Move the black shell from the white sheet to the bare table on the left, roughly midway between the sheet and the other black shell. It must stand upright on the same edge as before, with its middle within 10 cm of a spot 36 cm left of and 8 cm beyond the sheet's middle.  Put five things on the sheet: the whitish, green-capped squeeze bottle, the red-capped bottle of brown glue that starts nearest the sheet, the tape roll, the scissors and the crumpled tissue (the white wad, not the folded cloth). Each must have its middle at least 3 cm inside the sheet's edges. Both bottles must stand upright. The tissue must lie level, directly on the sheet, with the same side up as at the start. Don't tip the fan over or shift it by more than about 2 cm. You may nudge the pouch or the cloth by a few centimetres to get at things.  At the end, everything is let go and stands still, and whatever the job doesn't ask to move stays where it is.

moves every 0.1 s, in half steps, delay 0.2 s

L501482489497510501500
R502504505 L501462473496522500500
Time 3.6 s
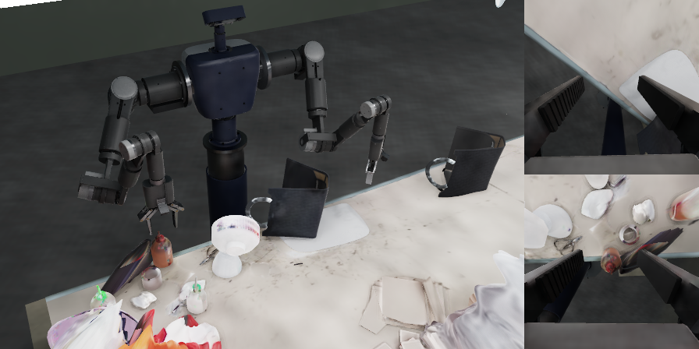C534 R423773566498600502410499456074e383752589 L607790664499600507466506406074e568765692

R502504505 L506440446495532502500
R500502504 L510426426494542503500
L514414415492548502494
L514408406492552502494
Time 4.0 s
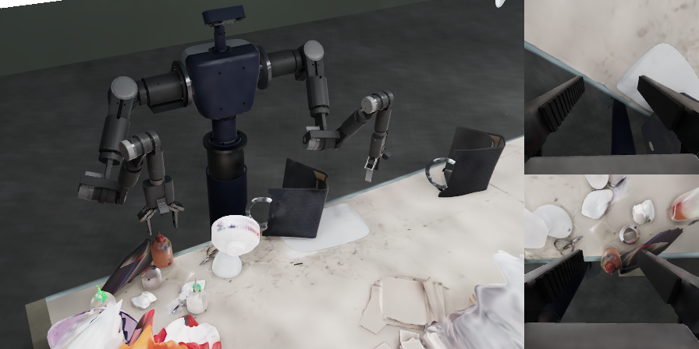C534 R423773565498600502410499456074e383752589 L607783657498600506449504414074e572758688

L501412405491554504474e549406467
L486416408491558504478e545408474
L464430428492556502485
L440444443491554504500
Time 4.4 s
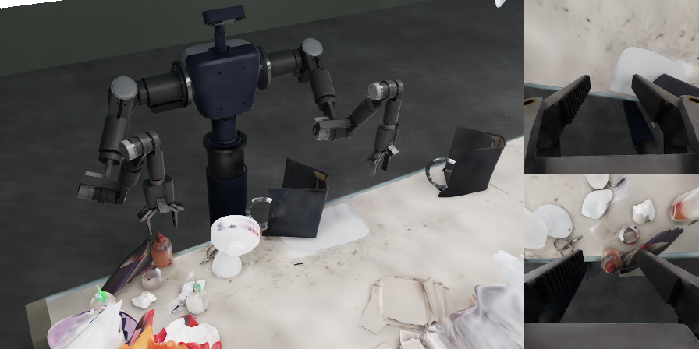C534 R423773565498600502410499456074e383752589 L608766638495600501419497441052e579742681

L406462459490554506500
L385476477490548506500
L377490488491544504500e461520493
L371502499493540505500e462532498
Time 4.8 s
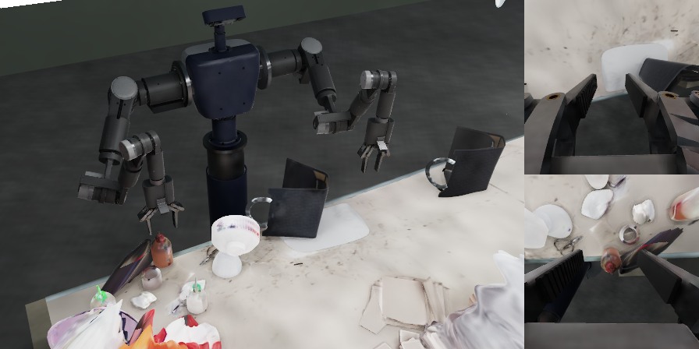C534 R423773566498600502410499456074e383752589 L594756629492600498403492477043e578733677

L396512508495532504500
L412514507495526504500
L444520504496516503500
L471526498499508502500e517524514
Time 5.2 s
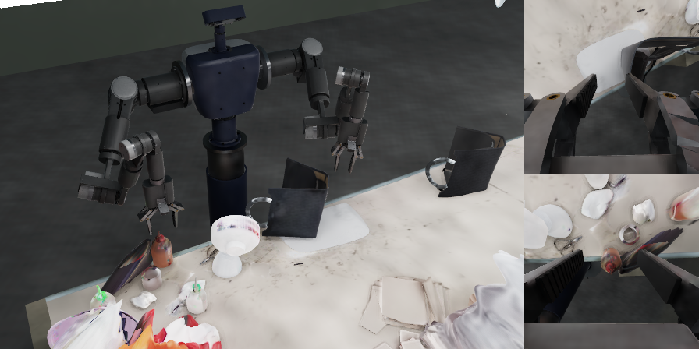C534 R423773566498600502410499456074e383752589 L571757630488599496401488503043e570739676

L488516498e528512511
L503504499
L499496497
L497496496
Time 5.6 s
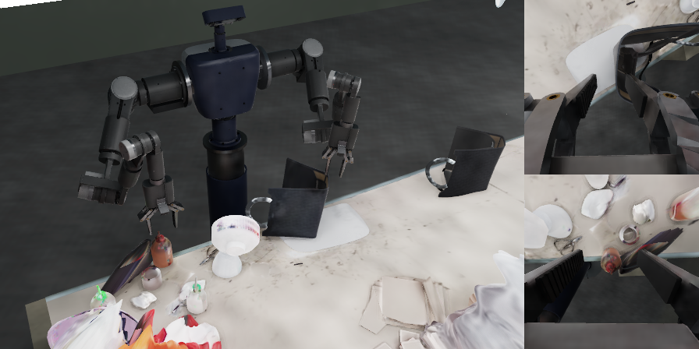C534 R423773566498600502410499456074e383752589 L565762630486599497401487508043e570743678

L497496496
L497496496
hold
L486510492498500499485
L474522489498498499485
L474546493500500500490
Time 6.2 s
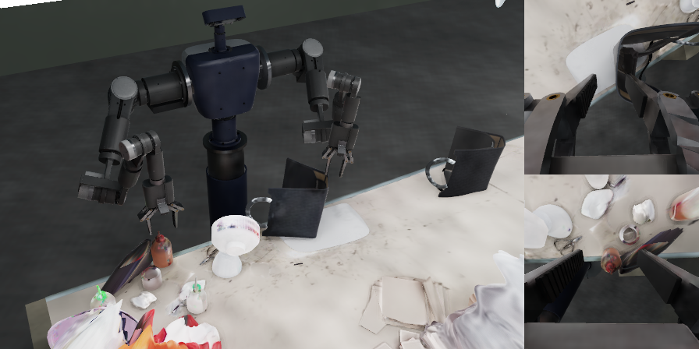C534 R423773566498600502410499456074e383752589 L565762630487599496401487509041e570744678

L480562496e529540527
L487558500e543534530
L503548504
L502536501
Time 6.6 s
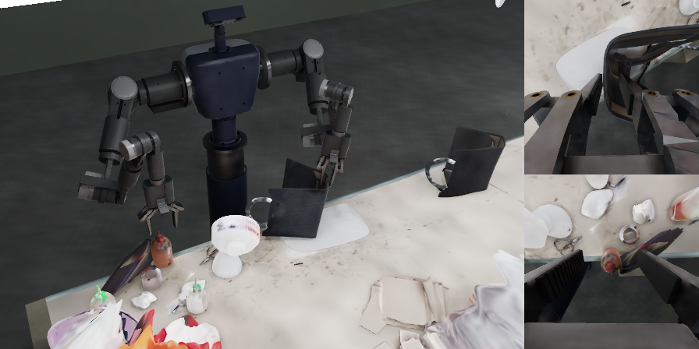C534 R423773566498600502410499456074e383752589 L559771628486599495401487509027e570749681

L497526501
L497512501502498501473e537500511
L499504502502498501473e544490510
L511500501499500497484
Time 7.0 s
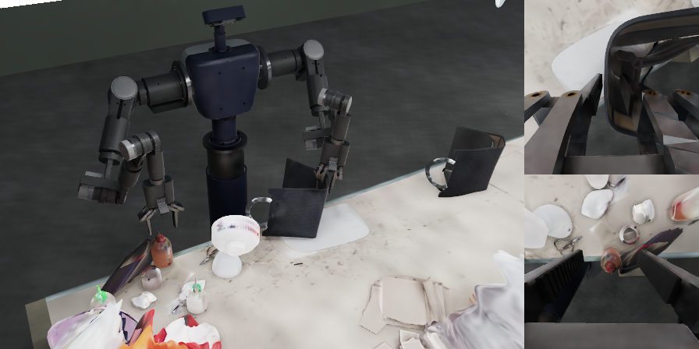C534 R423773566498600502410499456074e383752589 L558778628486599496401486508021e573753684

L505500498498500499494
L500500500500500500494
L500500500500500500494
hold
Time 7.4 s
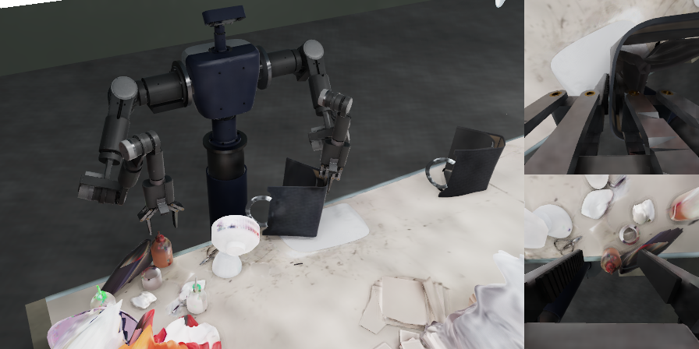C534 R423773566498600502410499456074e383751588 L559778628487599496401487508006e578752685

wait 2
R493488483 L500480500
R487474466 L500460500
R474480443502500501500 L524462506
R465492426505500503500e451448473 L548476517e557478512
R461524438507502504500e447466485 L585482532e581484530
R458548452509500505500 L616482542
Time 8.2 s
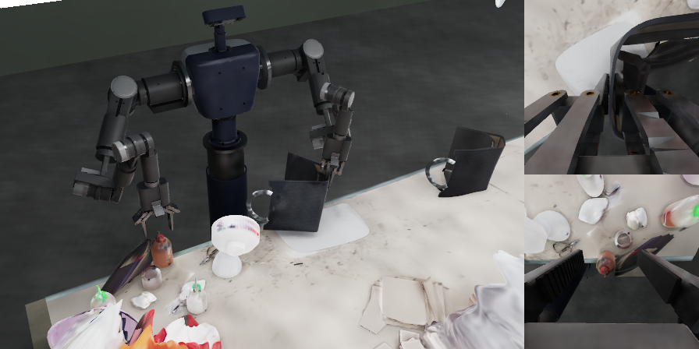C534 R420770557498600504411500455074e380747586 L561772629486599496401486509006e581749684

R467586482511498506500 L626482545500496500494
R472610505512500507500 L628482549500494500494
R479610523512498504500 L628480549501488498494
R484600530510498503500 L627478548501482498494
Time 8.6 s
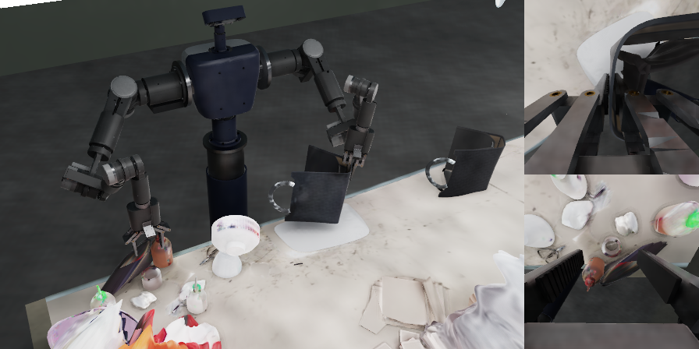C534 R414782549495599509411500454074e372746586 L583769638486599496401486509006e596746692

R489576521507498504500 L627478550500476500494
R493554512 L627476550498472499494
R496528507 L627482550498460499494
R498508504 L626488549500450500494
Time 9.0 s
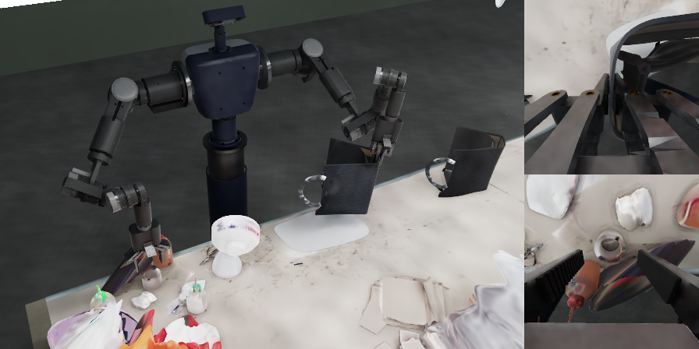C534 R411801553493599515412500453074e368755591 L609765648487599495401487495006e610742702

L628508549500452500494
L625524547500460500494
L621532549503470499494
L623536550503476499494
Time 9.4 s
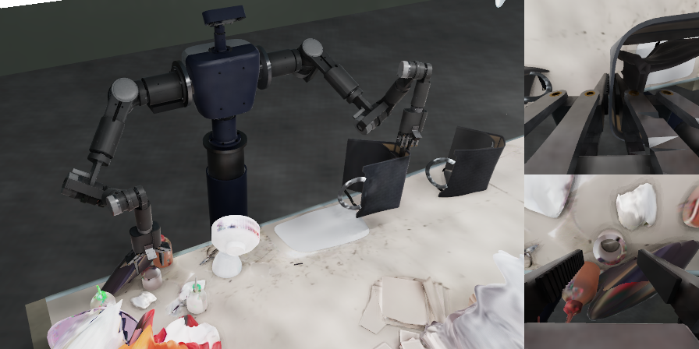C534 R411803553492599515412501453074e368756592 L636764657490599490408487464006e621739713

L615534548502486501494
L604534547502494501494
L573530533
L543526521
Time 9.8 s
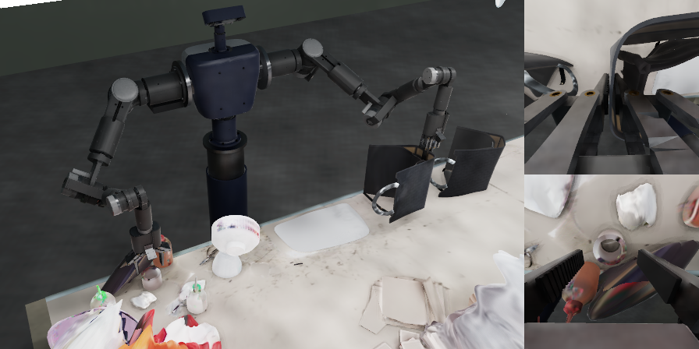C534 R411803553492599515412501453074e368756592 L660772666491599490413487452006e628737724

L519526510
L504526505
L499516502500500500522
L500504500500500500522e495506493
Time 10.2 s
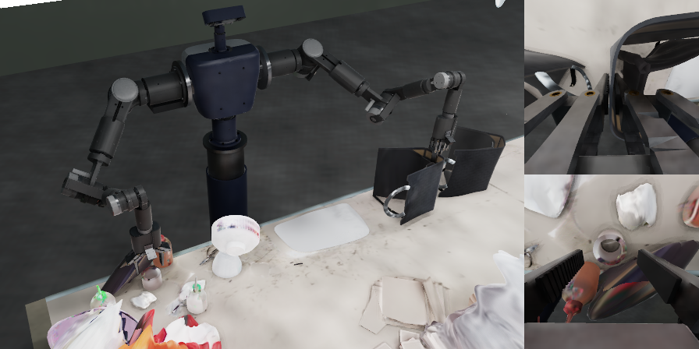C534 R411803553492599515412501453074e368756592 L668777669491599490414487451006e631735728

L500500500500500500519
L497500496499500502505
hold
hold
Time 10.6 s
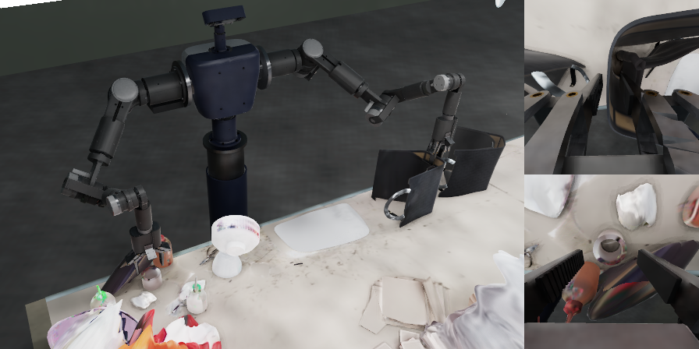C534 R411803553492599515412501453074e368756592 L669778670491599490414487450026e630737728

hold
R498516504 L502482501
R498534508 L504466505
R496542512 L504454505
R494544511 L506446506
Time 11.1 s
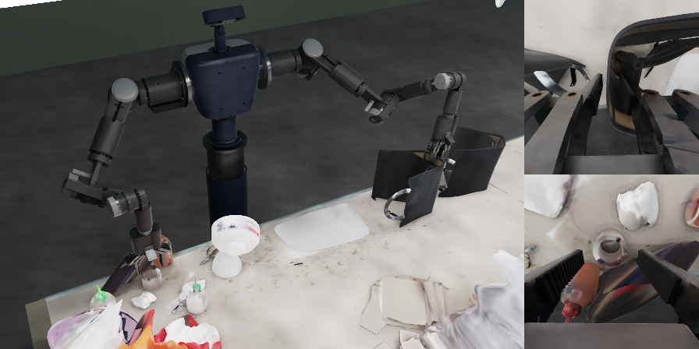C534 R411805554493599515412501453074e367757593 L669776670491599490414487450026e630735728

R495542509 L507442504
R496538507 L507442504
R497524505 L505454503
R498512504 L505466503
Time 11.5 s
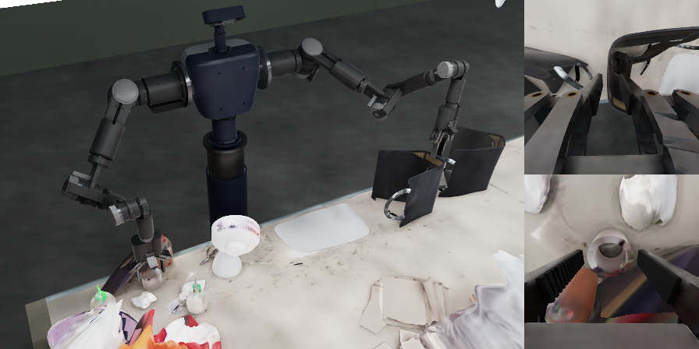C534 R411814555493599515412501453074e366761596 L669765671491599489414487450026e632729726

R497504501500500500460 L504482502
R500500500500500500460 L501494498
R500500500500500500460
R500500500500500500460
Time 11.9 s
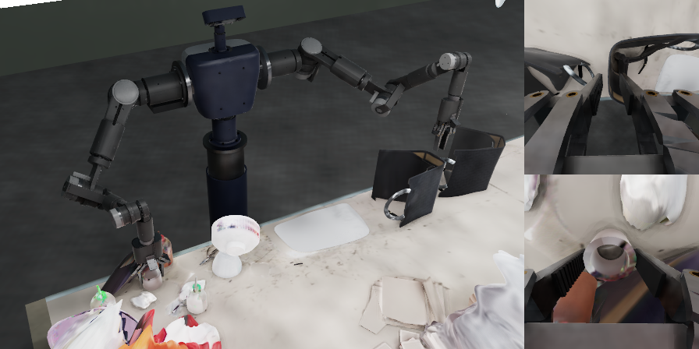C534 R410816556492599515412501453061e365762597 L670760672491599489414487450026e633724725

R500500500500500500460
R500500500500500500460
R509478505
R519456510500502500490
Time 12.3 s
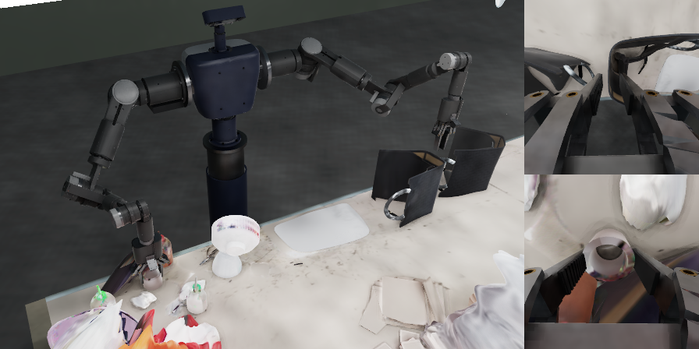C534 R410816556492599515412500453059e365762597 L670760672491599489414487450026e633724725

R543426509498510499490
R561400510498518499490
R578390508499520497490
R589386507499520497490
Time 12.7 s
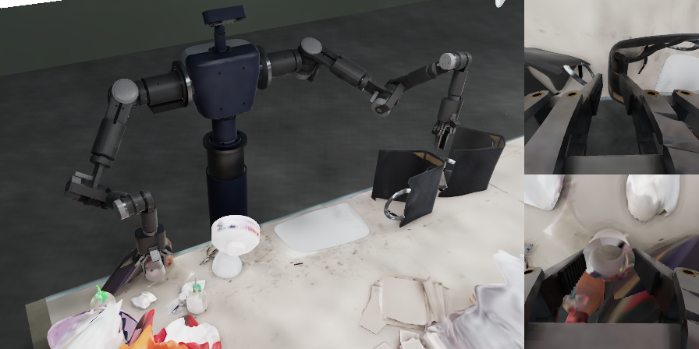C534 R414806559492598517409499458059e371759594 L670760672491599489414487450026e633724725

R593390509499520497490
R597392514497520496490
R603394519496520498490
R605402520498520499490
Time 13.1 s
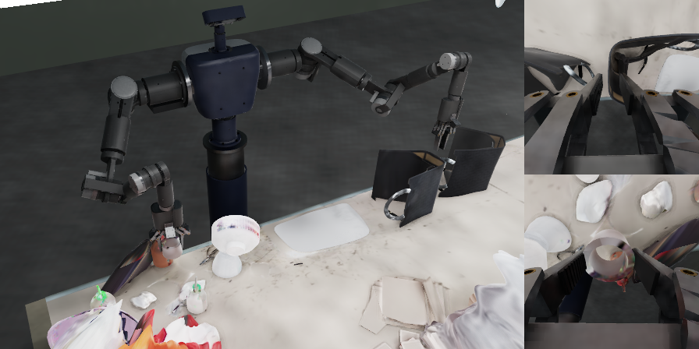C534 R432783561495598517403500474059e389749588 L670760672491599489414487450026e633724725

R612408528499524497490
R617414536499526497490e594430507
R621430545501526498490e593438518
R621442549500526500490
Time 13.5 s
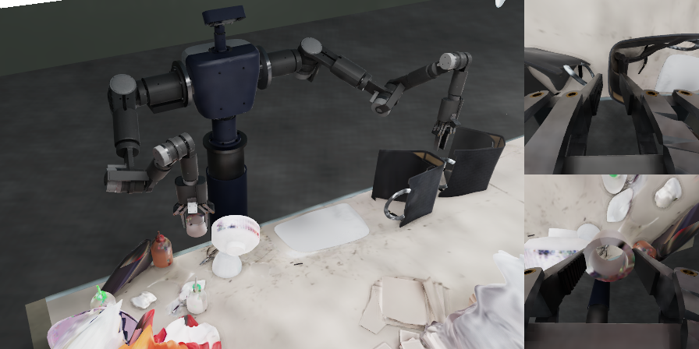C534 R453764566499599517400500494059e410737588 L670760672491599489414487450026e633724725

R626466561499528497490
R626484570499528497490
R621510579501528498490
R616530580501528498490
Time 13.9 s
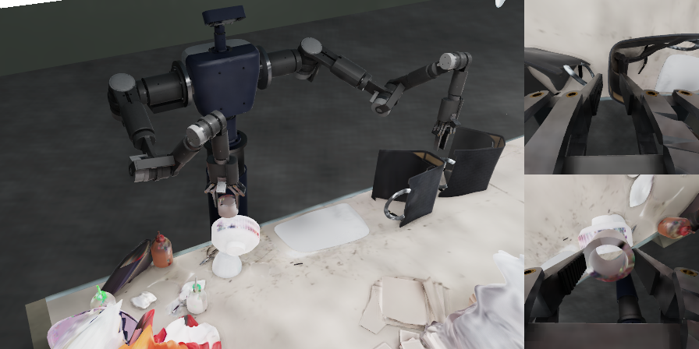C534 R478754576504599516402501517059e429728595 L670760672491599489414487450026e633724725

R605552584503526499490
R598566584502524501490e541536558
R587578583502522501490e528544554
R576588577500520500490
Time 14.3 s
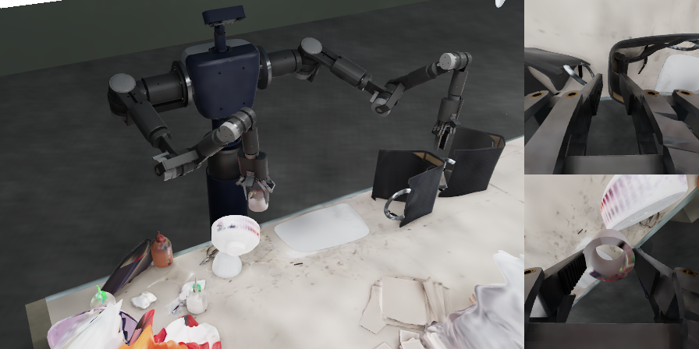C534 R502761591509599515408502540059e443732608 L670760672491599489414487450026e633724725

R568596577502520501490
R565602578502520501490
R560606575503518499490e500550543
R552610576503518499490e493546535
